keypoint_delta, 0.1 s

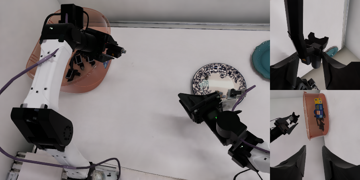R 54 687 275, -44 19 88, 11 98 -15, 30. L -193 628 458, 24 87 43, 41 -49 77, 43. Camera 876, -15 90 42, 99 16 0

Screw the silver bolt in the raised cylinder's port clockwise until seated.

R526508497513530505537532498 L475495532451508498492469564
